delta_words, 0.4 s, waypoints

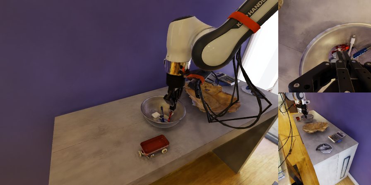R 140 374 469, 2 100 -1, -65 0 -76, 6. Camera 458, -1 53 85, 100 2 0

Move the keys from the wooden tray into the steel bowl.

R left 6 up 4 away 6 tipaway 1 ccw 1 tipleft 1 open 26
